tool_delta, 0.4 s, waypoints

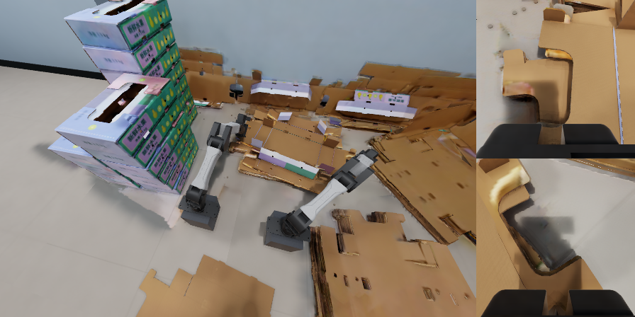R 712 889 473, 39 88 27, 57 -1 -82, 0. L 32 887 808, 23 76 61, 94 0 -35, 0. Camera 959, 0 83 56, 100 0 0

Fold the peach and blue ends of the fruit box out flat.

R491500503501497500500 L492498503500497500500
